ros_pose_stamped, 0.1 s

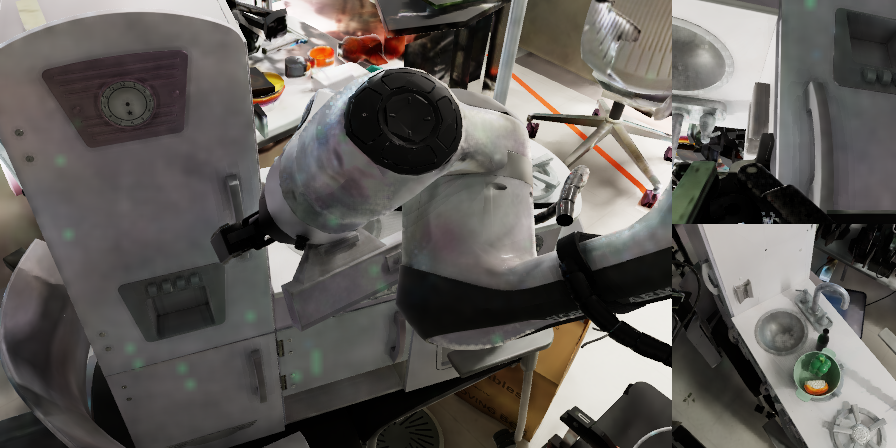R 651 183 283, 64 -4 -77, 7 100 0, 75. Camera 213 417 737, 59 -45 -67, -60 -80 0
pose: {position: {x: 0.6512, y: 0.1830, z: 0.2826}, orientation: {x: 0.030, y: 0.940, z: -0.012, w: 0.340}}
gripper: {position: 0.0752}

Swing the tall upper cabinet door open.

pose: {position: {x: 0.6827, y: 0.1814, z: 0.2658}, orientation: {x: 0.049, y: 0.939, z: -0.018, w: 0.341}}
gripper: {position: 0.0564}
